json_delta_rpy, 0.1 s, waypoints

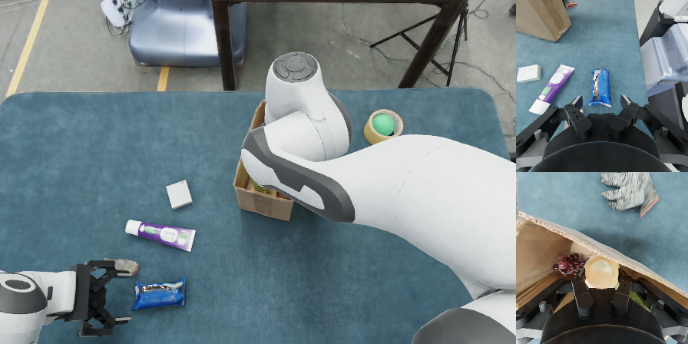R 619 -47 106, 1 -1 -100, -96 -29 0, 60. L 287 271 74, 10 -57 -82, -98 -18 1, 78. Camera 255 -7 871, 39 2 -92, 6 -100 0

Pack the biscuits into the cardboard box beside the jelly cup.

{"right": {"position": {"x": 1.9, "y": 0.7, "z": -7.2}, "rotation": {"roll": 0.1, "pitch": 0.2, "yaw": -1.1}, "grip": 0.24}, "left": {"position": {"x": 0.2, "y": -1.1, "z": 3.2}, "rotation": {"roll": 0.1, "pitch": -0.5, "yaw": 0.0}}}
